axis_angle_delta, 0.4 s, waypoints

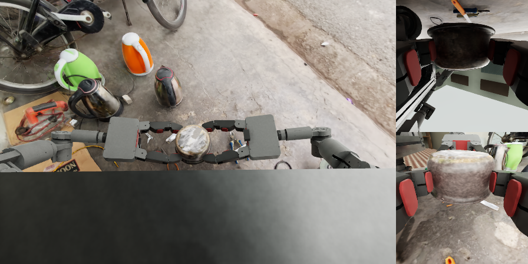R 429 -39 199, 0 97 -23, 100 -1 -2, 106. L 428 77 195, 0 -97 -23, 100 0 4, 106. Base. Camera 139 1 955, 41 -1 -91, -1 -100 0

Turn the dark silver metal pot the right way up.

right position: 0.0 0.3 8.0; rotation: 1.00 0.02 -0.01 11.3
left position: -0.1 -0.6 7.8; rotation: -1.00 0.06 0.01 11.4; gripper: 10.6
base: 0.0 0.0 0.0
